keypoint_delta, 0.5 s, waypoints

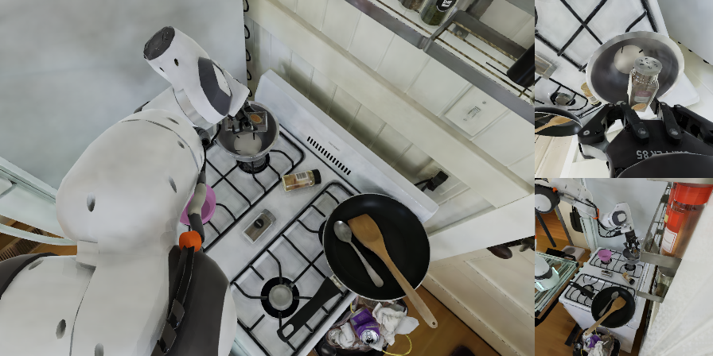R -30 734 456, 43 90 12, -13 -7 99, 42. Camera 879, 1 93 37, 100 -1 0

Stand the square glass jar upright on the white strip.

R537441330354518535368522455
